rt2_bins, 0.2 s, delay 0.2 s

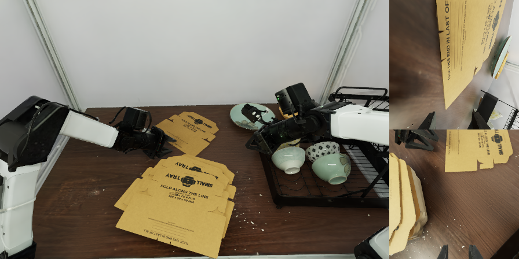R 324 -176 160, 41 56 -73, 76 -65 -8, 23. L 438 84 49, 44 -66 -60, 47 -40 79, 40. Camera -191 -15 654, 76 1 -65, 0 -100 -2

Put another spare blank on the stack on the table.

0 128 128 128 128 128 128 193 128 128 128 128 128 128 146
